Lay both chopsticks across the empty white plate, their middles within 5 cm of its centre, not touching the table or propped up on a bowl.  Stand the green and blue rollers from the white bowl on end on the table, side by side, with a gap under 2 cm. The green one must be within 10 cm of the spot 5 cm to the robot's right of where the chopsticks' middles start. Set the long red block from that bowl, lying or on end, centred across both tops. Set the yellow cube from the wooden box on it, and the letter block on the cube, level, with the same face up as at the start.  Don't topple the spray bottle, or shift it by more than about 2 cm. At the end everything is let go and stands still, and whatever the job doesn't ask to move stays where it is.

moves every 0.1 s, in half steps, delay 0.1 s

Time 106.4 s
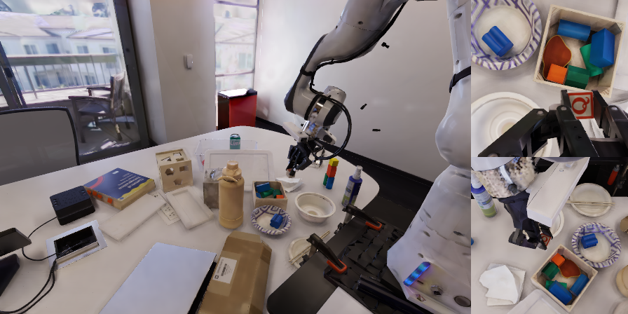C528 R559621453464593494475497597027e588467388

R547478546492502500490
R553478547492502500490
R561476555492504500490
R548482543492502500490
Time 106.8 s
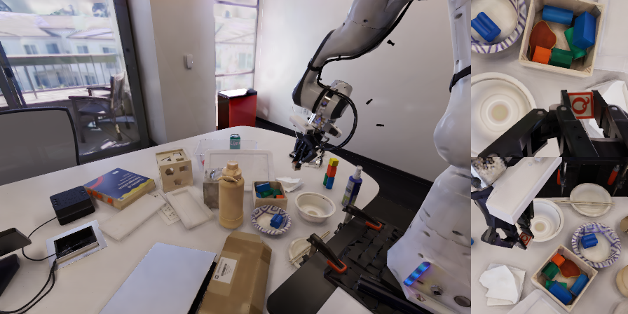C528 R567617461464593495478497597027e590467389

R555486545492502498490
R559490545492502498490
R567490552492502498490
R554498541492502498490
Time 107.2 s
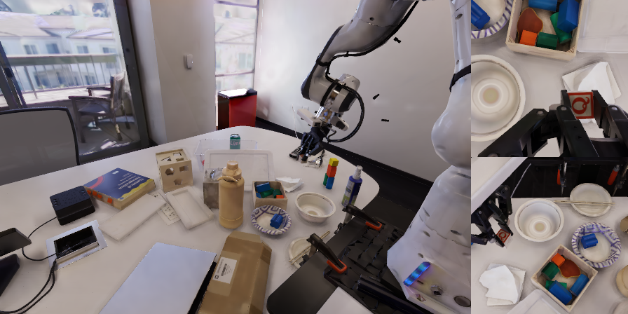C528 R575613469463593496480496598027e594468390

R560502541490502499490
R566506540490502497490
R577506546490502497490
R560510535490500497490
